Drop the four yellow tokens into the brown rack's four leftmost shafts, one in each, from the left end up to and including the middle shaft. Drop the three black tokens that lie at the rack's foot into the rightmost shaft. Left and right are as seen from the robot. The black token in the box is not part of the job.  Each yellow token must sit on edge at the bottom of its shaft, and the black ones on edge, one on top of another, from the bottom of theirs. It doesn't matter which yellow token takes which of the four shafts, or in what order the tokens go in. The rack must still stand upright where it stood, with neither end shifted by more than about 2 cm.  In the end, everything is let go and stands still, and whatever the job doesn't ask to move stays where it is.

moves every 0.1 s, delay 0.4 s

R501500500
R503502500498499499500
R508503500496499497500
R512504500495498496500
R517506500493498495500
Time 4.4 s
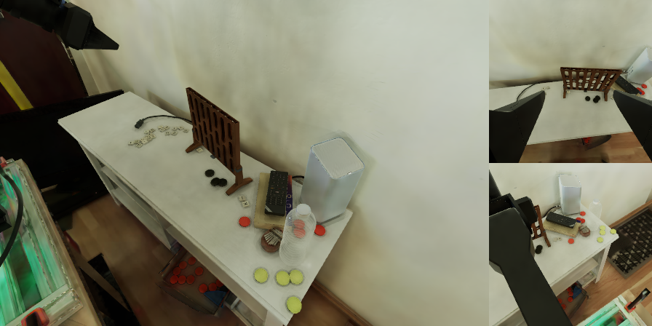C545 R432541386555563554568503427087

R520509499491498494500
R523510499490497493500
R527512497488496492500
R530514495486496492500
R532516494485496492500
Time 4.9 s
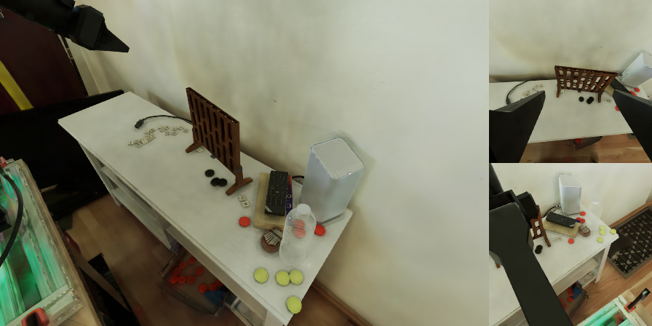C545 R437544385557565550571493429086

R534519492483495492500
R536520491482494491500
R538523488481494492500
R539524485480493492500
R539527482479492493500
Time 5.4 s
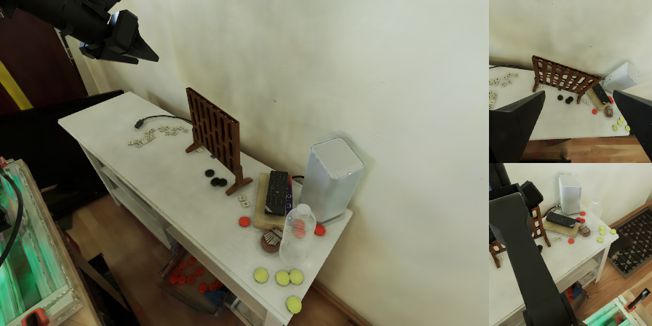C545 R452551383562568539573469439086

R539530480477492494500
R538532478477492496500
R537533475476492497500
R535534473476491497500
R534536471476491498500
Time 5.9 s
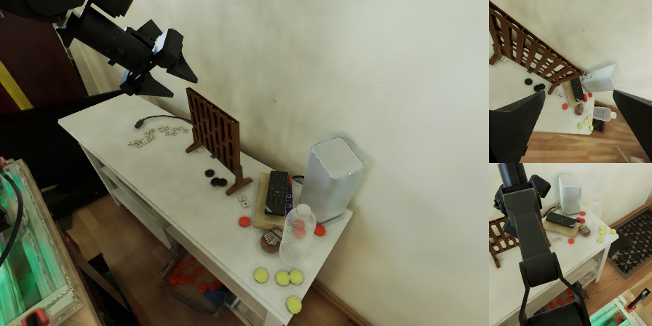C545 R470564375566571523574443465086

R532539468476490500500
R530539466476490501500
R526539465477490502500
R523539464477490503500
R520539463478490504500
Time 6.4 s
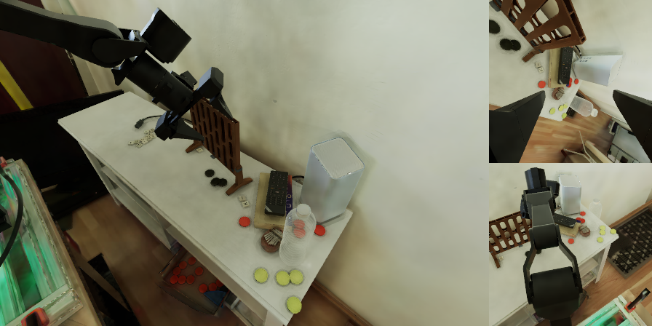C545 R488583361566575504575434503086

R518539463479490505500
R515538463480491506500
R512536465481491507500
R508536465482491507500
R506534467483492507500
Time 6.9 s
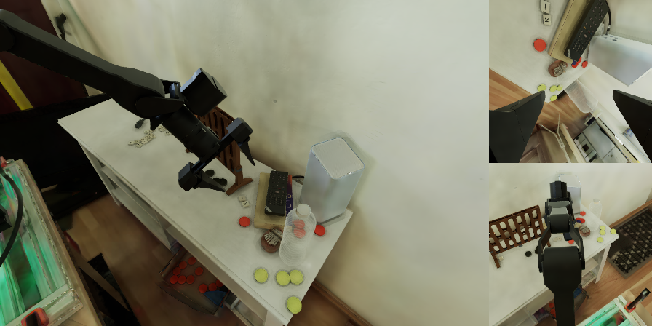C545 R499603343562577486575447540086

R504533468484492508500
R502529471486492507500
R501527474488493507500
R500524476489494506500
R499520480491495506500
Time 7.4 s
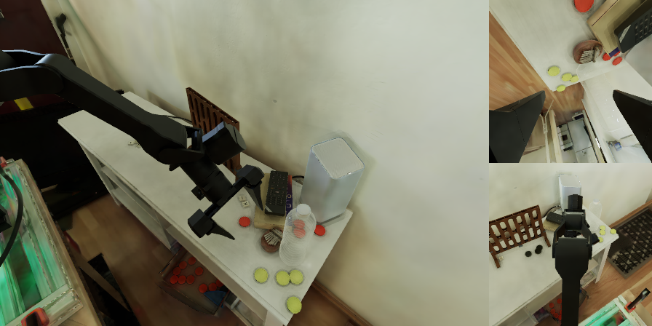C545 R503622325555579472572473564086

R498518483492496505500
R499513487494496504500
R500509490496497503500
R500505495497498501500
R501502498
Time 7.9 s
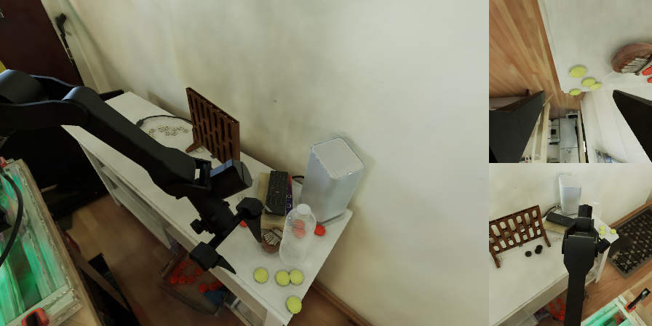C545 R502634312549579463566494575086

hold
hold
hold
hold
hold
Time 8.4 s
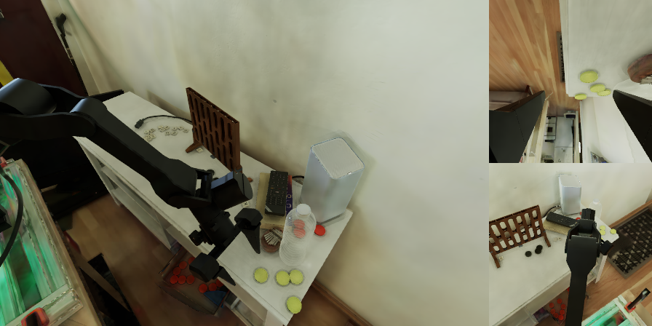C545 R501638309548578461563500578086

R505502500500500500460
R508505500500500500460
R509508500500500500470
R509508500500500500492
R510508500500500500509
R510508500
R510508499
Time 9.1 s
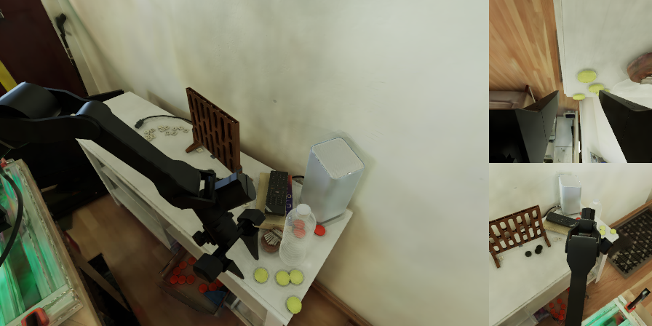C545 R504639309548578461563500578041

R509509500499499500500
R507511500
R506511500
R503508500
R501507499
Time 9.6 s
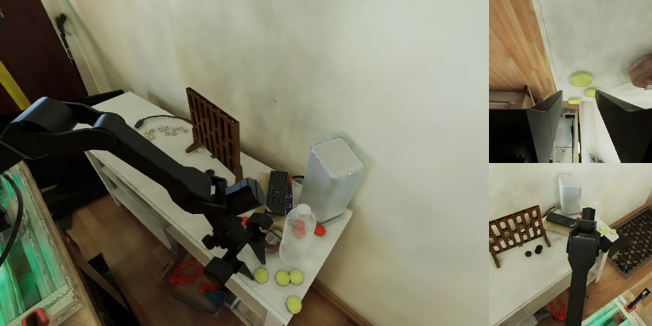C545 R508643309548578460563501578041

R500505500
R500503501
R500500501500500500484
R500500500500500500484
R500500499500500500494
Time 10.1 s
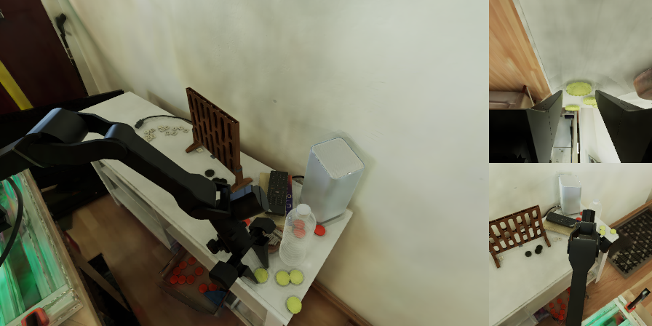C545 R510648309548578460562501578041

hold
R499502500
hold
R498492503501500500507
R495486505501499500500
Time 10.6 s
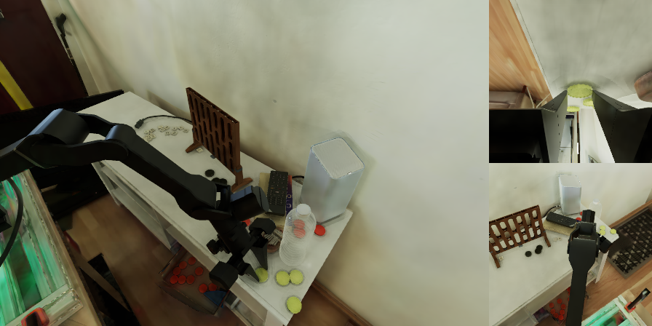C545 R510648309548578460562502578029

R491478514505501496500
R488473520508504494500
R483469527512507492500
R479465530514508491500
R477464533516508491500
R478463532517508491500
R478463533517508492500
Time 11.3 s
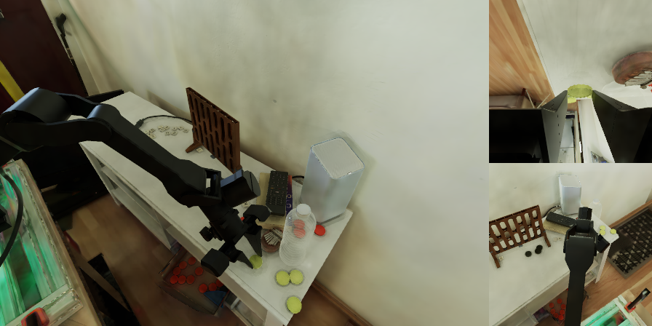C545 R506639315551578464565492576029

R478462533517508492500
R477463533518507493500
R477463533518507494500
R477462534519507495500
R477462533519507496500
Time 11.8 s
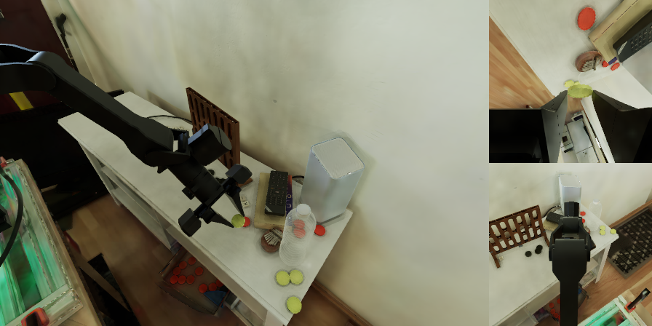C545 R496620331559577477571463560029

R477462534519506497500
R477462533519506498500
R486477520527521499500
R495492507536536500500
R500500499540544501500
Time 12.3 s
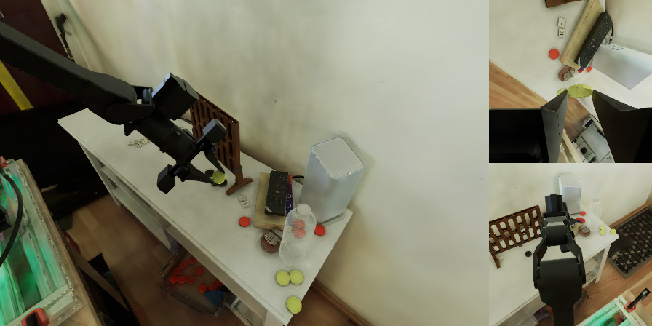C545 R485601348565576493573441535029

R500500500540543501500
R500500501524525500500
R500499501508508500500
hold
hold
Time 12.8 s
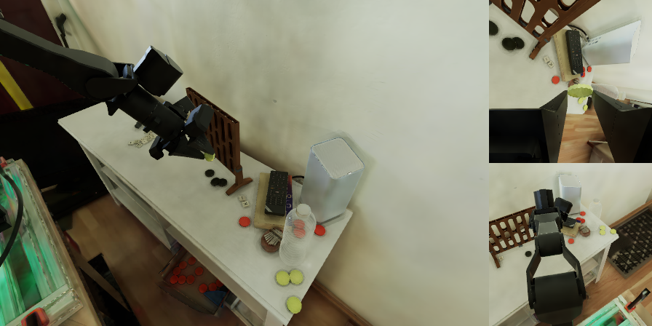C545 R480593355566575500570439463029

hold
hold
hold
hold
hold
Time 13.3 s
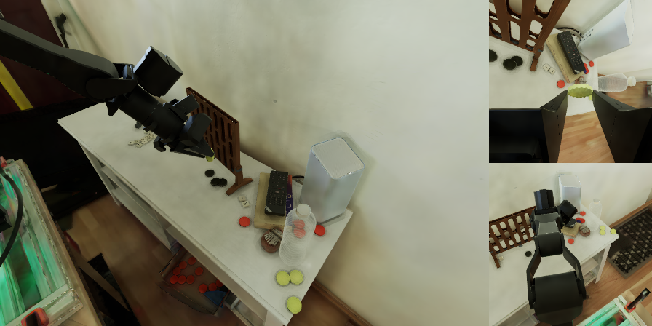C545 R481593355566575500563445445029

R501499506502500500500
R501495521509501499500
R501492540517501499500
R498488556524501499500
R495484567529501501500
R490482571531500504500
R486482569530499506500
R484483561526499507500
R485486548521499507500
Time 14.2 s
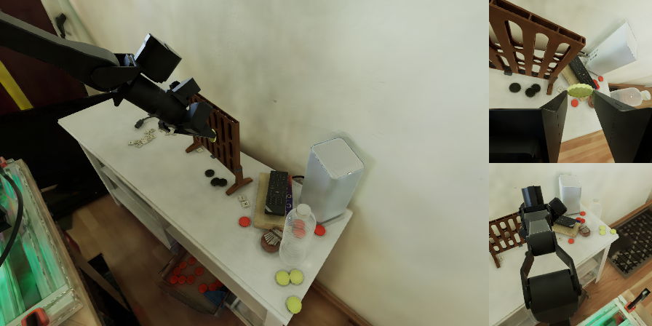C545 R481589372568571518561459432029

R490492529513499505500
R496499511505499502500
R499501502
hold
R500502500
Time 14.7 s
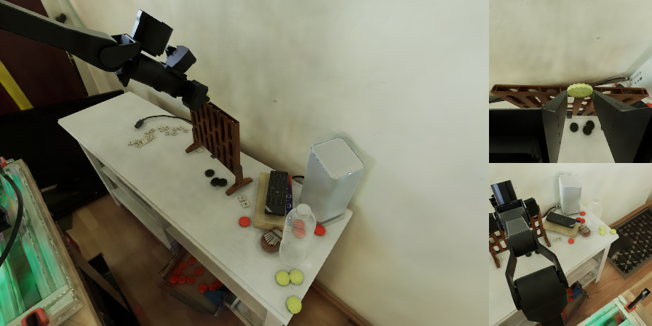C545 R475581402562562548563498422029

hold
R501503501
R503506501
R503505502
R503503503
R503504502
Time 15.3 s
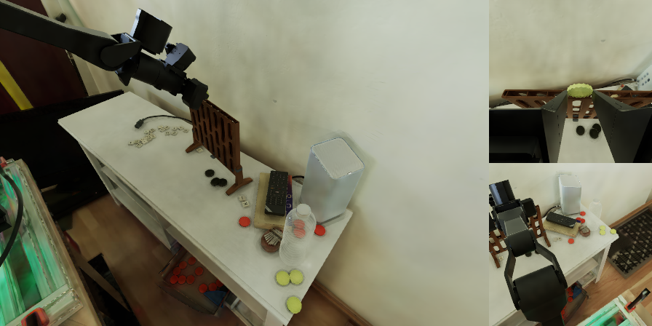C545 R475580404561562550563501422029

R503503501
R502504501
R502505502499501500500
R502503502
R501504501
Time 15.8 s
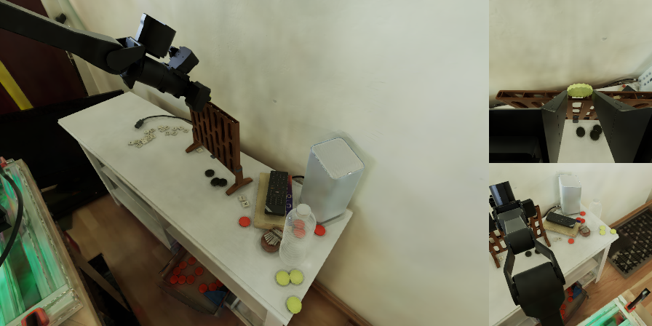C545 R476583405561562550563501422029

R500504500
R499505500
R501505499
R501503500
R500503500
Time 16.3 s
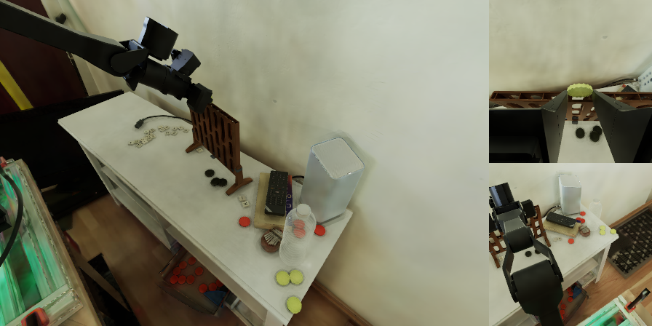C545 R477585406562562549562500422029

hold
hold
hold
hold
R500501500500500500514
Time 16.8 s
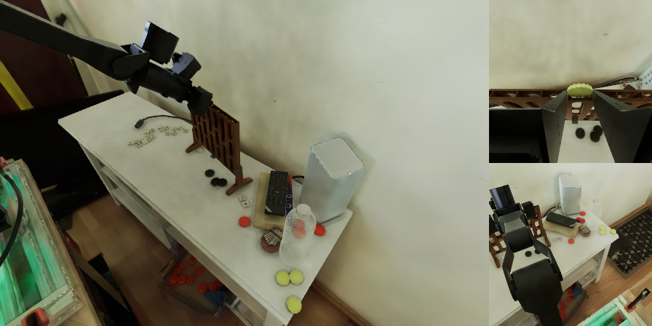C545 R477586405562562549562500422029

R501500499500500500514
R500500500500500500508
hold
hold
hold
hold
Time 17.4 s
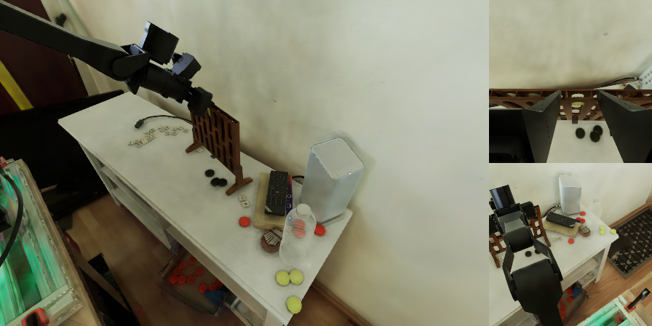C545 R477586405562562549562500422043

R501494497
R501489494500501500500
R502482487502504502500
R503482481504507504500
R506480474506510506500
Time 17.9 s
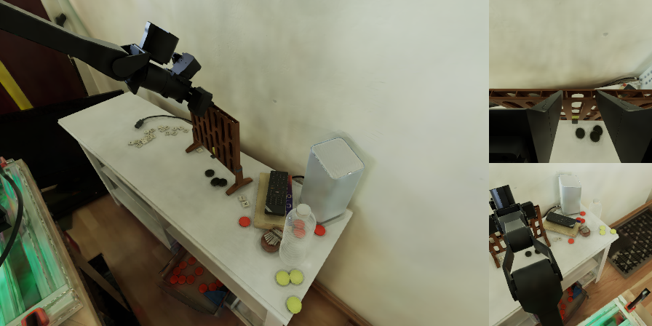C545 R477586405562562549562500422041

R506481471506511507500
R506480469507512507500
R506480468507513507500
R503489482520522515500
R501496495533531522500
